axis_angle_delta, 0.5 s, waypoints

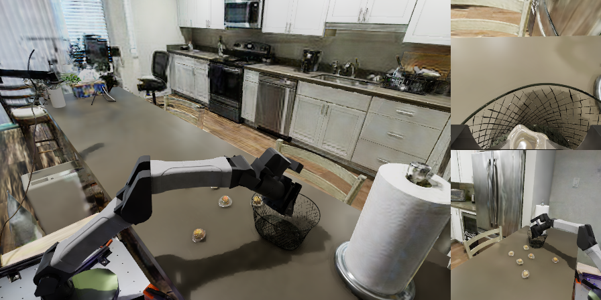R 589 -257 67, 76 -19 -62, -14 -98 12, 42. Camera 74 -534 578, 59 65 -48, 75 -66 3

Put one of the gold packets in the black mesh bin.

position: 0.7 -1.1 -2.4; rotation: -0.34 0.33 0.88 0.6; gripper: 3.9
